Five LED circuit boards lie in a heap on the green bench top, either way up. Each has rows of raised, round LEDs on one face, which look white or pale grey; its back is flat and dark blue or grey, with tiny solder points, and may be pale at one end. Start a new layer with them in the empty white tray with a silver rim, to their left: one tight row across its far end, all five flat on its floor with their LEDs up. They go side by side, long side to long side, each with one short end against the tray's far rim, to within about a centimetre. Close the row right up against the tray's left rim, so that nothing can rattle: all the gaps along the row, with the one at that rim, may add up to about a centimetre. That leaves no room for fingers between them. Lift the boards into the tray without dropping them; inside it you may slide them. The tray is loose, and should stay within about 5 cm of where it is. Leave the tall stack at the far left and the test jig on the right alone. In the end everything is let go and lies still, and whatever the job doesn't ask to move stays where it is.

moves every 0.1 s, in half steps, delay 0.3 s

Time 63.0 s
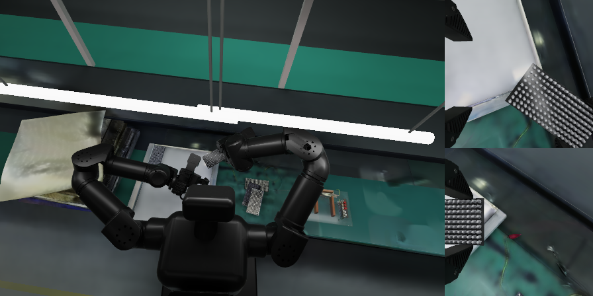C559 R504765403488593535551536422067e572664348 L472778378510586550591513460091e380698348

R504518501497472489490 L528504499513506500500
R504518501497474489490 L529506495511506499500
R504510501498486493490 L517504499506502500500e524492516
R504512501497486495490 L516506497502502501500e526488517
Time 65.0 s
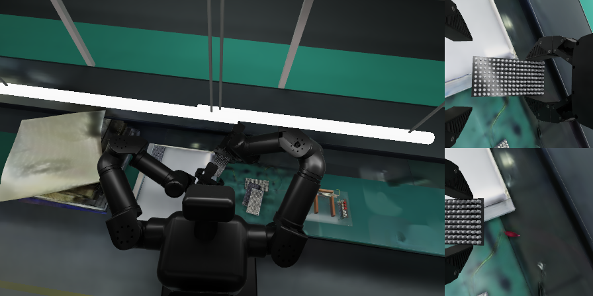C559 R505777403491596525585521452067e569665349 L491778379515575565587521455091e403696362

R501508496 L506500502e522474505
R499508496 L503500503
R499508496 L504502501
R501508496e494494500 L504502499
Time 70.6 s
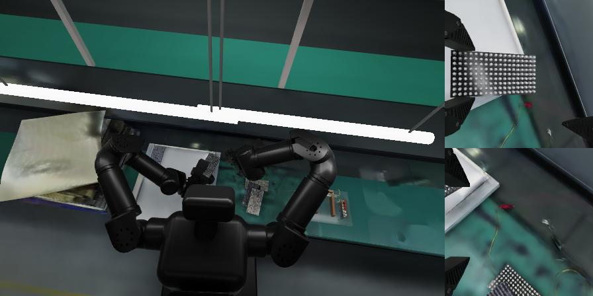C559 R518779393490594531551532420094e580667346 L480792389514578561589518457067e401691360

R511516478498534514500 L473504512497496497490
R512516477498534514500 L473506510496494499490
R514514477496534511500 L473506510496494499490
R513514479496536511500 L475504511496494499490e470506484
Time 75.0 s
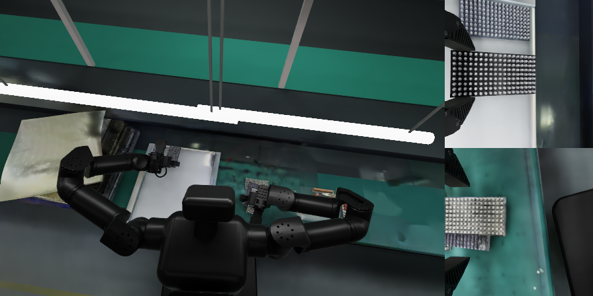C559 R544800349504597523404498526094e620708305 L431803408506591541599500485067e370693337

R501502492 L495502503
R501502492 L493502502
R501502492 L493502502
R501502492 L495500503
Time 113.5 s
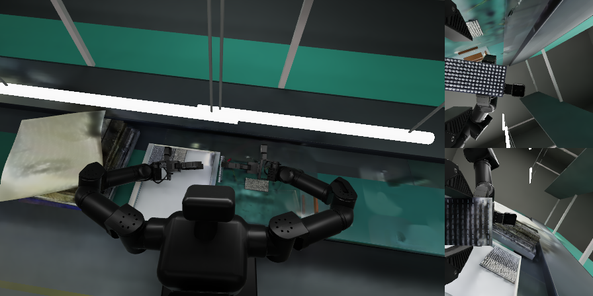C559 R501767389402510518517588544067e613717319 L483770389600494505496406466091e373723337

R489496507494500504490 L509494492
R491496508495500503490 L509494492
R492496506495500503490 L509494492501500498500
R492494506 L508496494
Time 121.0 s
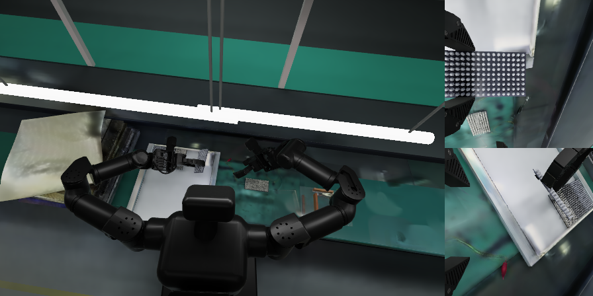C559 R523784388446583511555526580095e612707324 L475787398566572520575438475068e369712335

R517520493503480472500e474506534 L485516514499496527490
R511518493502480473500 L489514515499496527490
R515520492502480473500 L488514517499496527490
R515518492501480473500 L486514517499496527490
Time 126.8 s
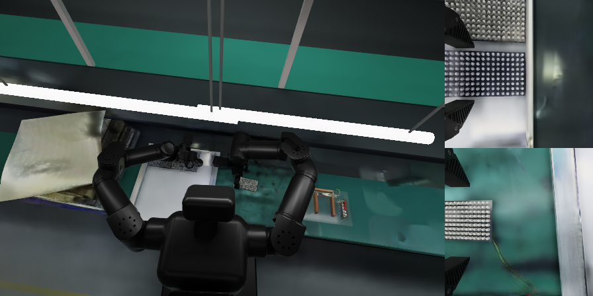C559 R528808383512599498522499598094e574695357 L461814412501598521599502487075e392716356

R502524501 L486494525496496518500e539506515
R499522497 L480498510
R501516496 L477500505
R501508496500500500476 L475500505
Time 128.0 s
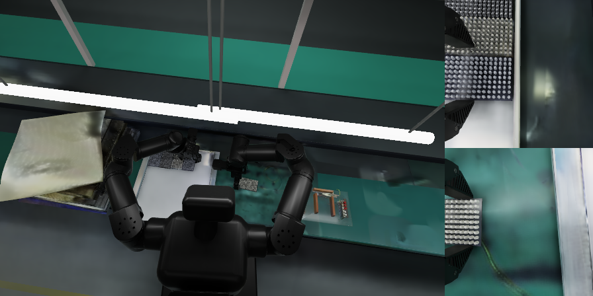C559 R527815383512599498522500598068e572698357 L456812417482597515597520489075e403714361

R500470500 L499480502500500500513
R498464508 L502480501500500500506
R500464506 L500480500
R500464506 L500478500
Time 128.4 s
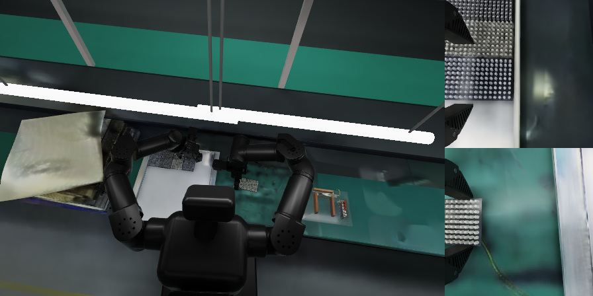C559 R527813382512599497522500598067e572697357 L456809417481597514597520489087e403713362

R501464504 L500478500
R498468506 L502482501
R500480506 L499488502
R501490504 L498494499
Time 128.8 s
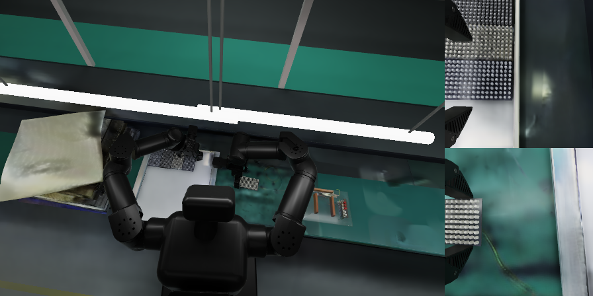C559 R527807382512599497522500598067e573694357 L456806417481597514597520489090e402712362

R501494503
R501494504
R501494504
R499496502
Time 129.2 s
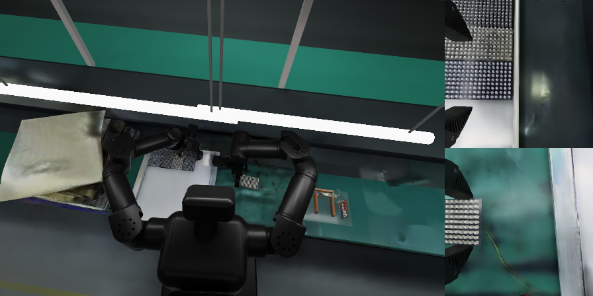C559 R527805382511599497522500598067e573692356 L456804417481597514597520489090e402711361

hold
hold
hold
R496494505500504500490 L500492494
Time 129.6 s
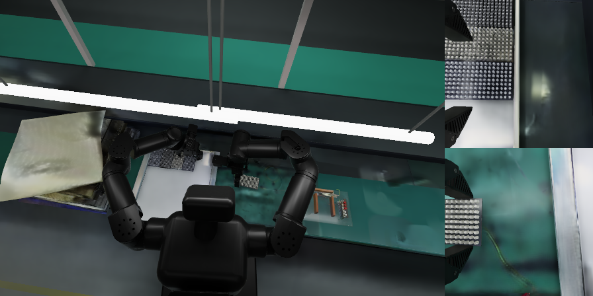C559 R527804383512599498522500598067e573692356 L456804417481597514597520489090e401711361

R491490510502508501490 L501482485
R487488515502508501490 L502478480
R486488512502508501490 L502478480
R488488511502508501490 L501480479
R488488511504514501490e491484501 L500478481503498497500
R488490511506522502490e494486500 L502478480e480472491
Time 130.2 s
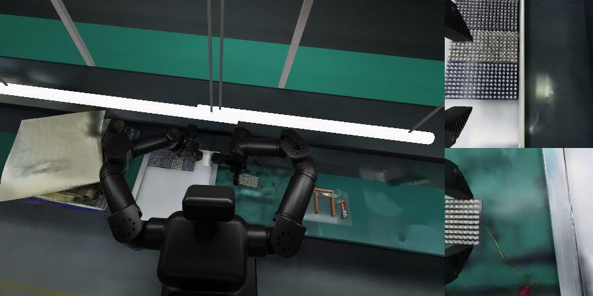C559 R526802384511599498527499596067e572691357 L456800414481597514597521489090e399710360

R494492513508524502490 L502480480503498497500e485468493
R494494511507524504490 L500480481
R493492508505524504490 L497482478503500499500
R493492508505524504490 L499480479503500497500
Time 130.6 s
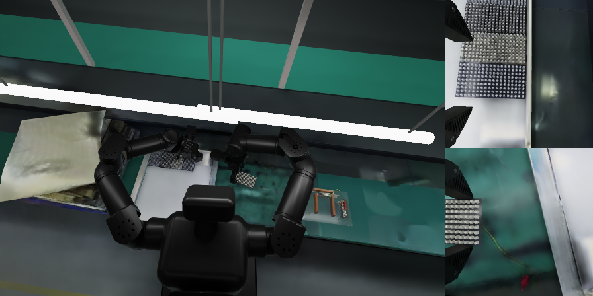C559 R523800386510600500538497592067e571690357 L456796410483597515598519491090e395707358

R494494511505526504490 L501478479503500497500
R496494511505526504490 L502478480505500497500e483478488
R496494511506524502490 L504478480505502497500e485474489
R497492510505524504490 L502480480505504497500
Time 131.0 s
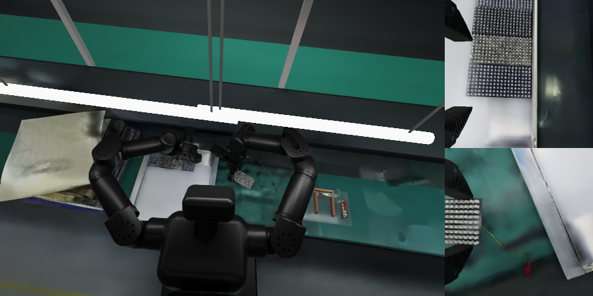C559 R521798387507600502553494584067e572689357 L456792406484597517598518492090e391704356

R495492509505526504490 L503482478505502497500
R497492510505526504490 L505482478505502497500
R494494506505524504490 L509480480507504498500
R496494507505524504490 L509480480507504498500e492476491
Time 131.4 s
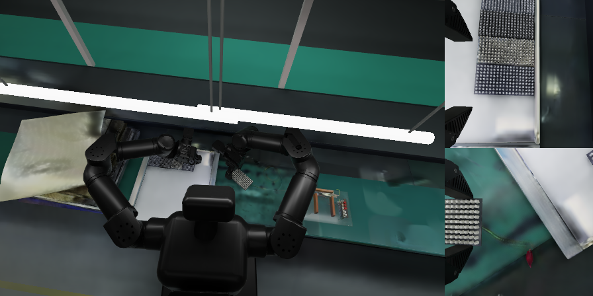C559 R520796390505600505568493573067e574689356 L456788402486597521598516492090e388700354

R494494504503524505490 L511482478507504498500e494472494
R496494507503524505490 L511484480507506498500
R495494509504524506490 L513488479507506498500
R494494506504524506490 L515488480507506498500
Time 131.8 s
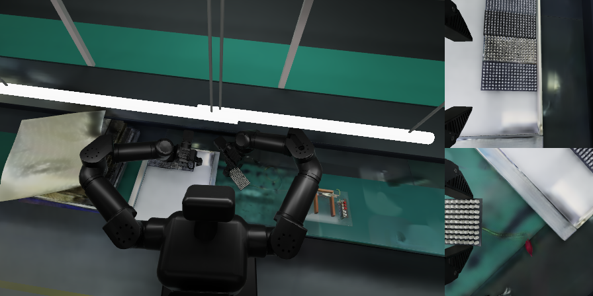C559 R518794391503600508580493560067e576688355 L458784398488596525598515491090e385698352

R494494504503524505490 L519488481509508499500
R494494504503524505490e517516493 L521488482509508499500e506480502
R494494506503524505490e519518494 L523490480509508499500e510476503
R489496503502524507490 L525494483509508499500
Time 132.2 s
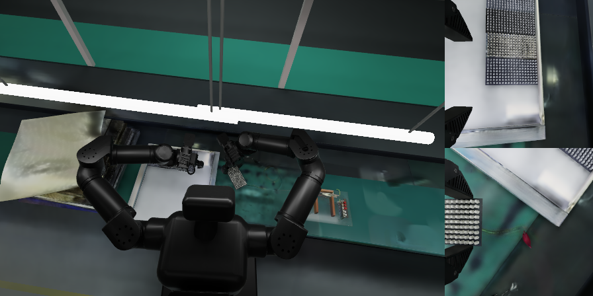C559 R517792393500599511589495545067e579689353 L461781394490595531598514487090e384696351

R488494504502524507490 L525498483509510499500
R491494503502524507490 L526498483508510501500
R492494506502524507490 L527500482508510501500
R492494504502524507490 L528502484509512499500e520486511
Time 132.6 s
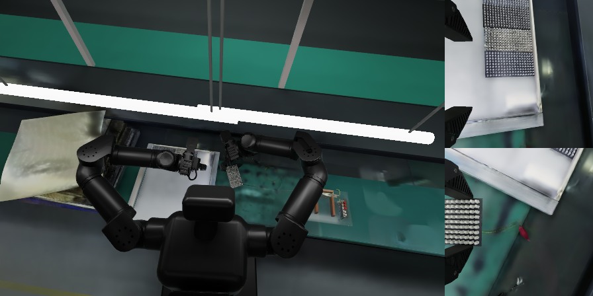C559 R515791395499599513596498529067e582691352 L465779391493592538598514483090e385693351

R492494504502524507490 L526504483509512499500e520484511
R491494503502524507490e517524493 L527502488511512499500
R490494505502524507490e517528493 L530504487511512499500
R489496503501524509490 L528504484510512501500
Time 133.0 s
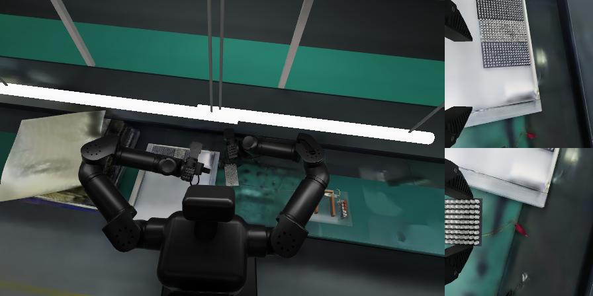C559 R514789396496599516599502511067e585692351 L470778389497590544596515478090e388693353

R489494503501524509490 L528506484510514501500
R491494503501524509490 L528506486511514499500e523492512
R491494503501524509490 L526506485511514499500e525490513
R492494504501524509490e510530495 L528504486511516499500
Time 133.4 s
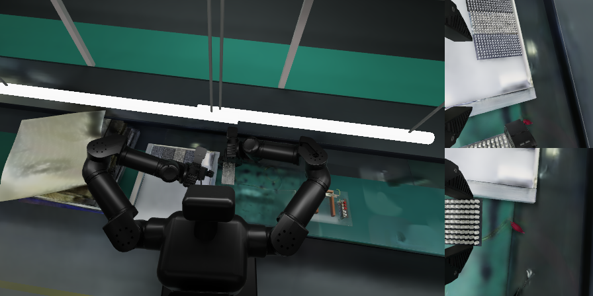C559 R512787398494598518600507494067e587696350 L476778387501585552594517471090e391692355

R492494504499522508490e508534494 L528504486511514499500
R491496501499520508490 L525506487509514499500
R492498499500514506490 L516508489506510500500
R494498500501512504490 L516506490504508501500e524490510
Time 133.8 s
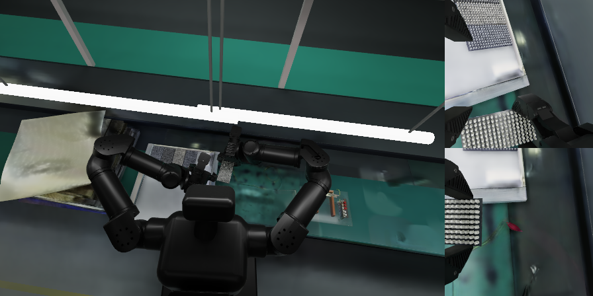C559 R511785399492597521597513477068e589699349 L482778385507581559591519464090e395691358

R493498502500514506490 L518506489504506501500e528486511
R493496502498514506490e501526498 L518502491506506500500
R493498502499512504490e501528498 L515504492504506499500
R492500504501512504490 L514506490502506501500
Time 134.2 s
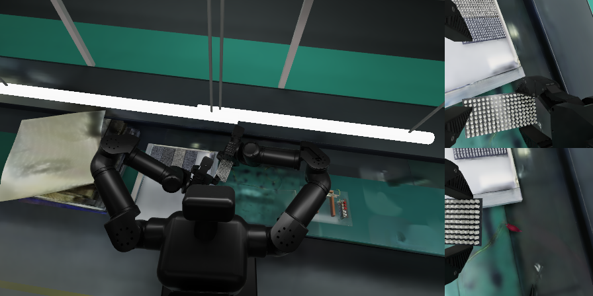C559 R509784400490597523593517467068e590702349 L486778383511578562589520459090e398691359

R496500501501508504490 L511504493e519488506
R494498500 L510502495e522484505
R495498503 L509502497
R494498504500502500490 L510502495502502501500
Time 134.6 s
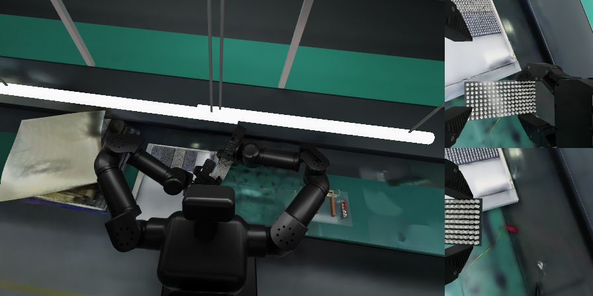C559 R509783401489597524589520459068e590705348 L488778382513576564588521457090e402691361

R493498502 L509502497
R495496503499502502490e496514501 L510504495e522486505
R497496503e498514499 L509502497e522482503
R497500503 L507502498
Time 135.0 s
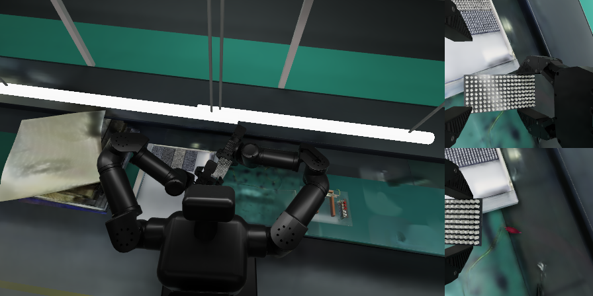C559 R508782402489596524589521458068e589706348 L490778382514575564587522456090e405689362

R497500501500502500490 L505502497
L505502497
R496500501 L507502498e518484502
R496500501 L507502498e523480501
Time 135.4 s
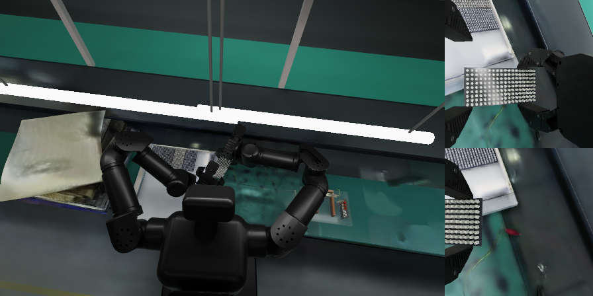C559 R507781402488596524588521457068e589707349 L491778381514575565587522456090e409687363

R496500501500502500490 L505502497
R495500503 L506502496
R495498503 L506502496
R496498501 L507502498
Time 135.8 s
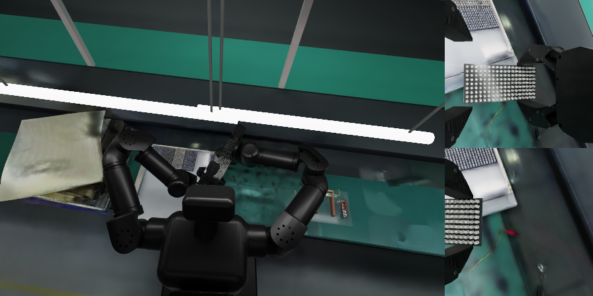C559 R507781402488596524588521457068e589707349 L493778381514575565587522456090e412685363

R497500501 L507502498e516486501
R496500501499502502490 L507502498e519484500
R495498503 L505502497
R496498501 L503504497
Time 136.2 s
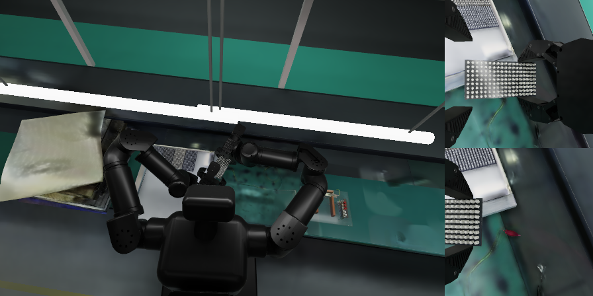C559 R506781403489596524587521456068e588707349 L493778380514575564587522456090e413685363

L503502497
hold
hold
hold
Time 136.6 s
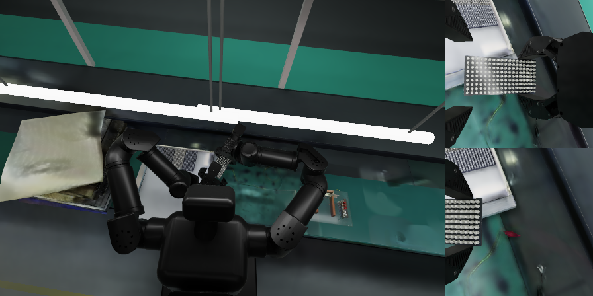C559 R506780403488596524587522456068e588707349 L494778380514575565587522456090e415684363

L504510508500502500492
L505518516500502500492
L504524520500502500493
L505526518
L505526518
L506524519
L503518516
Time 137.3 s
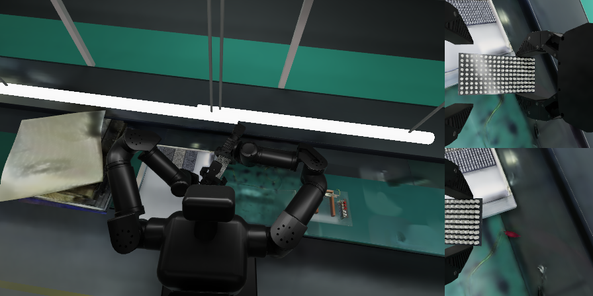C559 R506780403488596524587522456068e588707349 L495781383515575565587521455083e416685364

L501510509502500501474
L499506502502500501474
L500504500500500500478
L500502500500500500490
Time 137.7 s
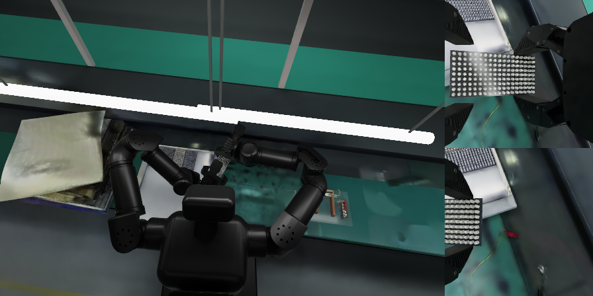C559 R506780403488596524587522456068e588707349 L496785386515575565587522455081e417687365

L500502500500500500490
L500502500500500500490
R500500500500500500528
R500500500500500500528
R500500500500500500523
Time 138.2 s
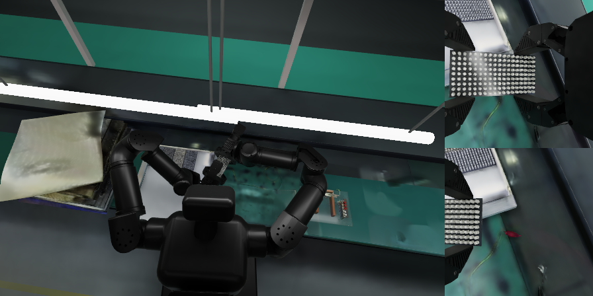C559 R506781403488596524587522455068e588707349 L496785386515575565587522455068e418687365

R502500501500500500510
hold
hold
hold
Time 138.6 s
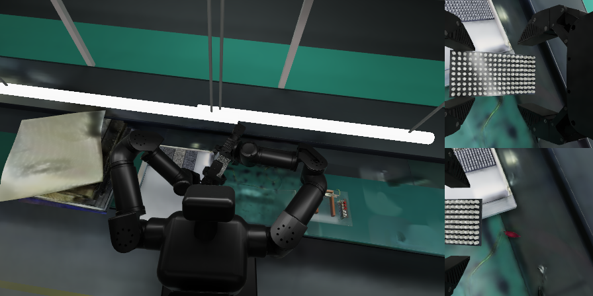C559 R506780403488596524587522455094e588707349 L496786386514575565587522455068e418688365

hold
R503490497 L492508499
R506480496 L486518498498498499490
R506472496 L478526495e477526501
R504474495 L482522496e477524501
R506476494 L479522506492492498490
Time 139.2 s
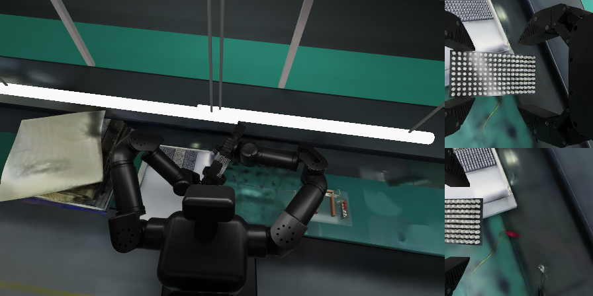C559 R506780403488596524587522455095e588707349 L496786386515574565587522455068e417688365

R511478493 L479518512489488496490
R515476492 L477516518487488494490
R513478492 L482516515489490494490
R515480492e514502490 L479516518489488496490
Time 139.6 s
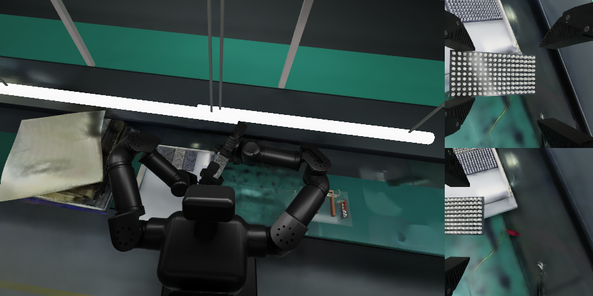C559 R507775401488596524587522455095e590705348 L492791386513577563589519458068e414692365

R518482491 L482514517489486496490
R520486492 L480512521489486494490
R520488490 L484514518489488494490
R520486492 L481514519489488496490
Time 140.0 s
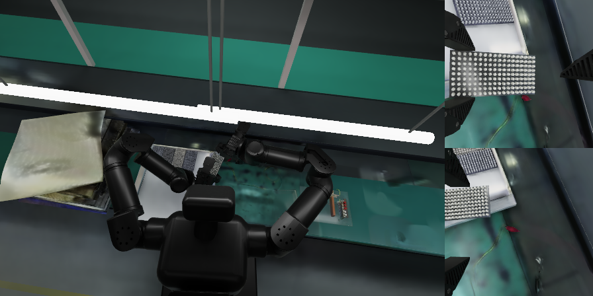C559 R510771400488596524587522455095e593704346 L488794390511581557592513464068e409693364

R520486492 L483512520489486496490
R521488492 L482510522491486495490
R520488492 L486510518491488495490e479514493
R515492494 L488508511492492498490
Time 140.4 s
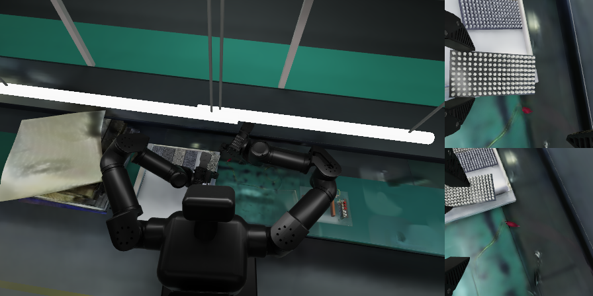C559 R514769398488596524587522455095e596703343 L485797393509585551596507471068e405694363

R512492496 L492506512494494498490
R513492494 L490508511496496499490
R515490494 L487508513496494499490
R512492496 L488508511496494499490
